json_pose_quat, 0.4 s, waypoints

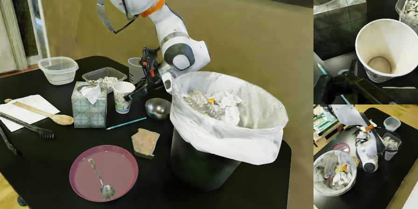R 610 -18 85, -38 64 -67, 87 49 -2, 88. Camera 125 -480 493, 70 46 -55, 62 -77 15
{"arm": {"position": [0.610, -0.018, 0.085], "rotation": [0.354, -0.464, -0.788, -0.196], "gripper": 0.088}}

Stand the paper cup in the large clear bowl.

{"arm": {"position": [0.602, -0.006, 0.069], "rotation": [0.341, -0.460, -0.796, -0.196]}}
